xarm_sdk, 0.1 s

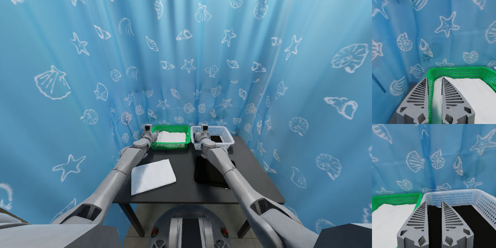R 617 -87 157, 95 2 -32, -1 -100 -9, 44. L 619 289 158, 95 7 -31, 5 -100 -8, 44. Base. Camera -117 24 656, 86 0 -50, 0 -100 0
right.set_servo_cartesian([616.7, -86.6, 157.4, -164.6, -70.8, -15.0])
right.set_gripper_position(314)
left.set_servo_cartesian([619.3, 289.0, 157.8, -166.1, -71.4, -10.3])
left.set_gripper_position(312)
base.move(0.0, 0.0, 0.0)

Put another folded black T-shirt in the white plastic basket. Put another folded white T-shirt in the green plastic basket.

right.set_servo_cartesian([607.9, -85.4, 155.9, -166.3, -71.1, -14.0])
right.set_gripper_position(321)
left.set_servo_cartesian([607.8, 291.7, 157.6, -166.4, -71.7, -9.7])
left.set_gripper_position(325)
base.move(-0.3, 0.1, 0.0)
